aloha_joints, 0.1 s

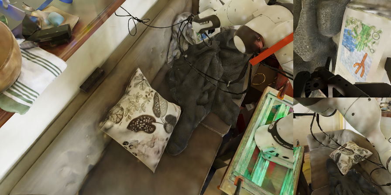R joints -26 70 -21 -68 1 146 80, 569 -546 229, -4 -35 -94, 93 -35 9, 87. Camera 340 496 1188, 25 -37 -89, -83 -55 0
[-0.453, 1.222, -0.363, -1.190, 0.016, 2.555, 1.390, 1.00]

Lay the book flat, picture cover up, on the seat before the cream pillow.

[-0.402, 1.117, -0.391, -1.394, -0.001, 2.561, 1.392, 1.00]
